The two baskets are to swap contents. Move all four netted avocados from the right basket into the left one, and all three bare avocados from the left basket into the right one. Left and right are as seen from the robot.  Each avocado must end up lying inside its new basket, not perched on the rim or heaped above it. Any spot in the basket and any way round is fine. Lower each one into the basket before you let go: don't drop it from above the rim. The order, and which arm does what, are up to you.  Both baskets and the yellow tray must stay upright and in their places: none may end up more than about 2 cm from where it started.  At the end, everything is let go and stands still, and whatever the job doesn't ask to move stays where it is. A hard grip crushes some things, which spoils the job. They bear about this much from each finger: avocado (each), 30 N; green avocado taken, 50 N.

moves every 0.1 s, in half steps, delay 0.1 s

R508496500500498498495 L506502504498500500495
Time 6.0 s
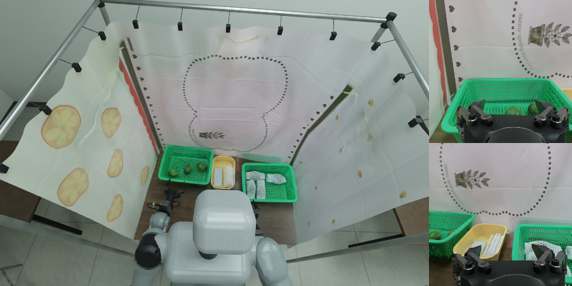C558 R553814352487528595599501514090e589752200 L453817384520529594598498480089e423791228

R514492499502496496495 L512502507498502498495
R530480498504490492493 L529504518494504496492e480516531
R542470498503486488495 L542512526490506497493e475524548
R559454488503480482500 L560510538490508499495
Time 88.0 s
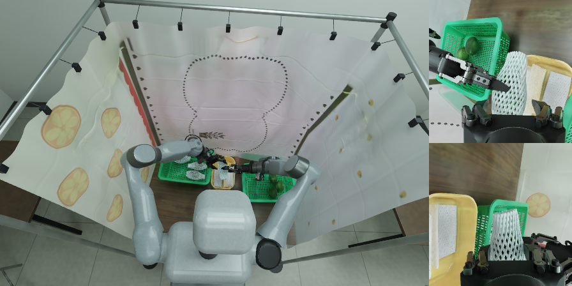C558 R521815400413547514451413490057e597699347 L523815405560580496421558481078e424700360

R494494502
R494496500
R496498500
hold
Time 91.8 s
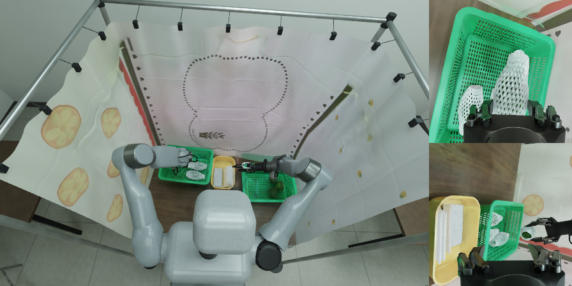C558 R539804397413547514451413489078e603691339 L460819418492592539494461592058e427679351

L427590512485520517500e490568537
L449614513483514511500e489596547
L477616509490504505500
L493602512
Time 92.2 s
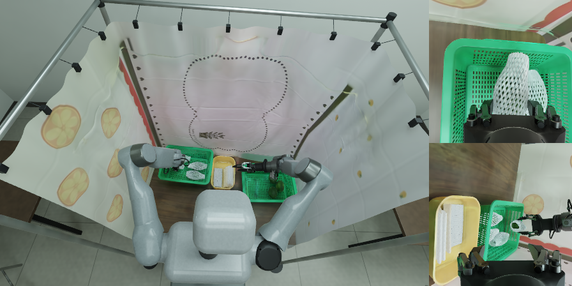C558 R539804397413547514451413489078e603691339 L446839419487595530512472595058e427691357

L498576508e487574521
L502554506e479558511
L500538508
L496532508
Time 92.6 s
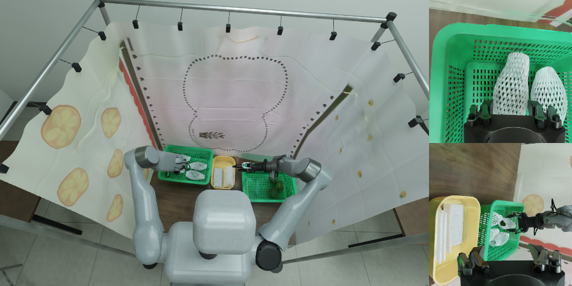C558 R539804397413547514451413489078e603691339 L446853419486595529512472595059e426704362

L496518508
L498506506e488510499
L498500506e488506499
L500500506
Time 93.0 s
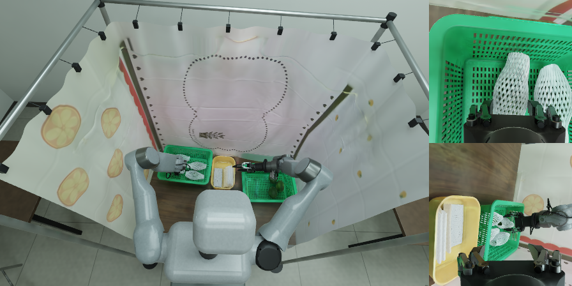C558 R539804397413547514451413489078e603691339 L446856419486594530512472595059e426708363

L500500506
L500500506
L498498504
L498498504
hold
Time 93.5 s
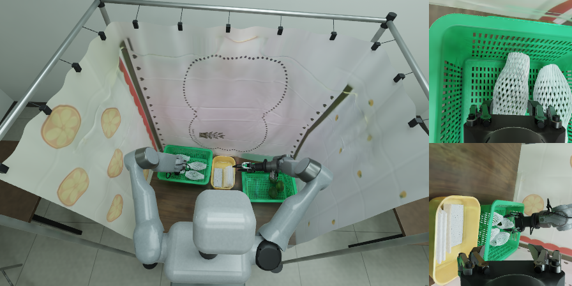C558 R539804397413547514451413489078e603691339 L446856420486594530512472595059e425708363

hold
hold
L500500500500500500514
L500500500500500500513
L502486496498500500510
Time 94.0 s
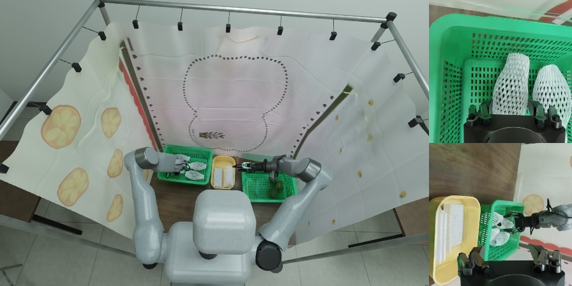C558 R539804397413547514451413489078e603691339 L446856420486594530512471595065e425707362

L505470490
L511436477e473448480
L516412463e468428468
L524396463
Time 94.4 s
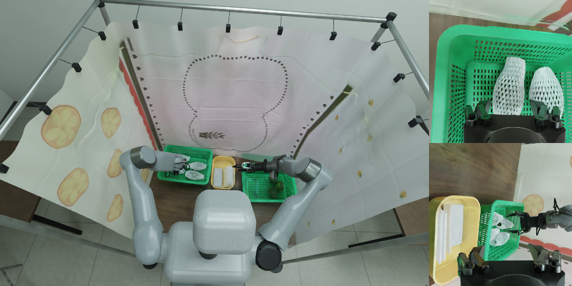C558 R539804397413547514451413489078e603691339 L446847418485594530512472595071e422701360

L526394460
L518424467
L513454475
L505484482
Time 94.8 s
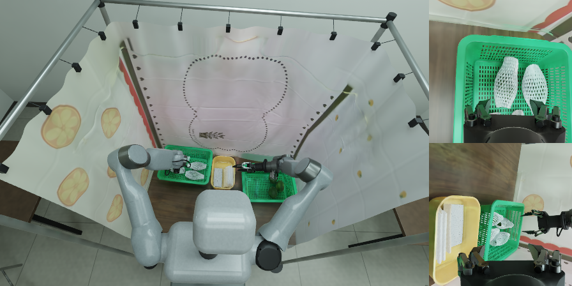C558 R539804397413547514451413489078e603691339 L450829413486594530512471595071e419686353

L503496490e508488496
L502502492e510492499
L500502494
L498502494
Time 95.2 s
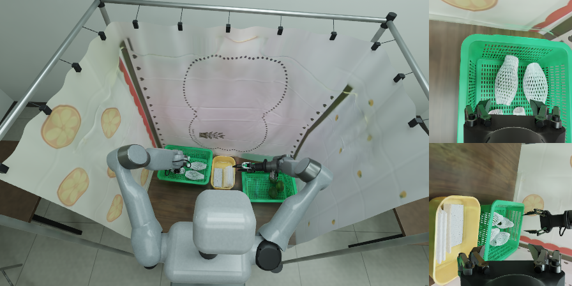C558 R539804397413547514451413489078e603691339 L450827412486594530512471595071e420684352

L498502494
L498502496
hold
hold
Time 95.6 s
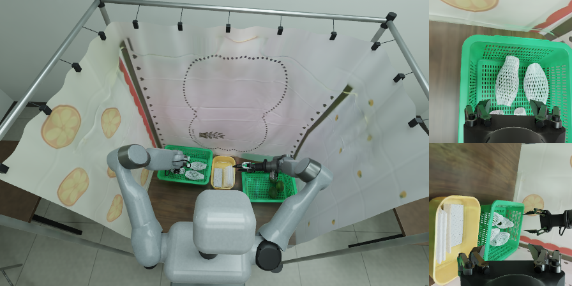C558 R539804397413547514451413489078e603691339 L450827411486594530512472595071e420684352

hold
hold
hold
hold
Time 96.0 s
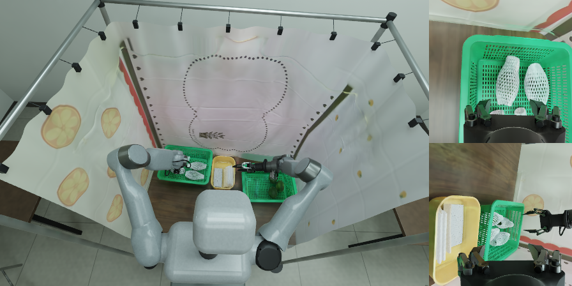C558 R539804397413547514451413489078e603691339 L450827411486595529512472595071e420684352

hold
hold
hold
hold
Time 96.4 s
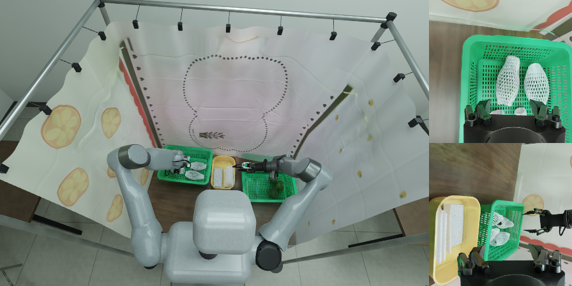C558 R539804397413547514451413489078e603691339 L450827411486595529512472595071e420684352

hold
hold
hold
hold
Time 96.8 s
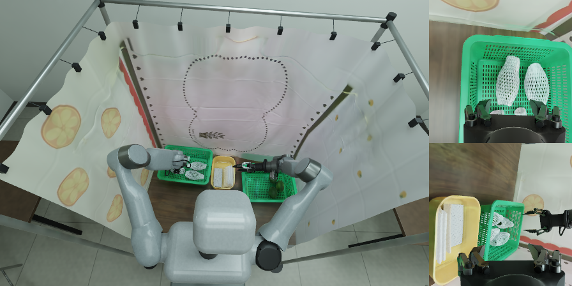C558 R539804397413547514451413489078e603691339 L450827411486595529512472595071e420684352

done
